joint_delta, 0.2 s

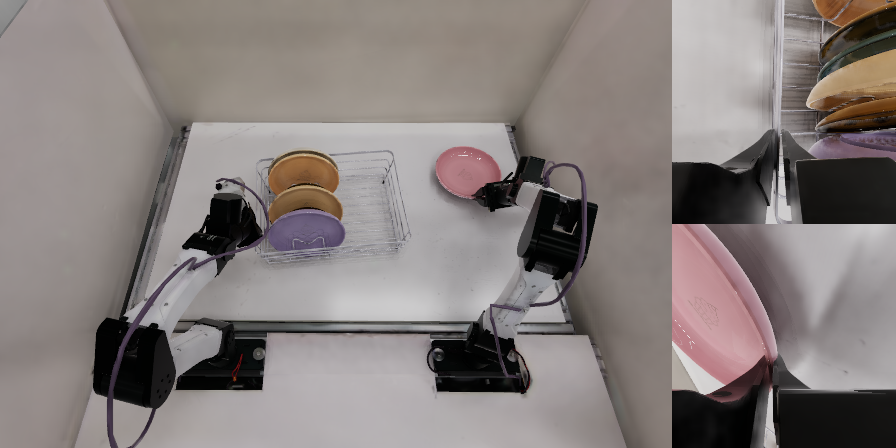R joints -20 112 68 -12 -14 64, 443 -388 39, 54 6 -84, -82 -16 -55, 4. L joints -12 61 36 -18 -3 -25, 289 238 111, 71 -10 -69, 14 -95 27, 5. Camera -170 26 940, 50 1 -87, 1 -100 0

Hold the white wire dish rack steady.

R499498502491501498496 L500500500500500500495
